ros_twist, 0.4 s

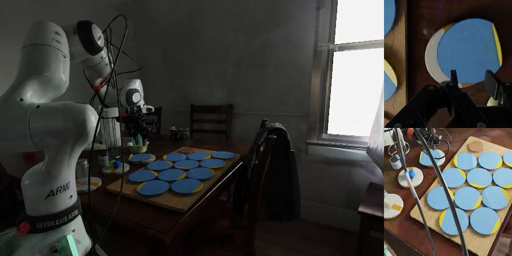R 536 445 100, 8 7 -99, -38 92 3, 42. Camera -123 -622 437, 69 69 -21, 70 -71 -4

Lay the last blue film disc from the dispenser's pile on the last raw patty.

twist: {linear: {x: -0.065, y: 0.098, z: -0.115}, angular: {x: -0.04, y: 0.13, z: 0.49}}
gripper: {position: 0.042}
